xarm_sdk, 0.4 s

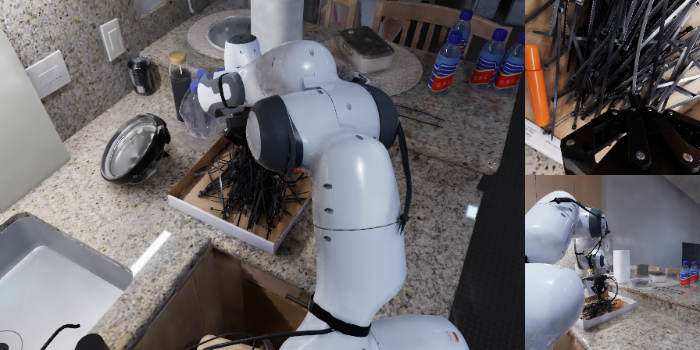R 616 361 53, 0 0 -100, -45 89 0, 3. Camera -244 78 871, 68 19 -71, 26 -96 0
arm.set_servo_cartesian([616.2, 361.3, 53.3, 179.9, 0.1, -153.2])
arm.set_gripper_position(28)

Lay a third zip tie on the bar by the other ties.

arm.set_servo_cartesian([614.4, 360.5, 92.4, 179.9, -0.2, -153.1])
arm.set_gripper_position(0)
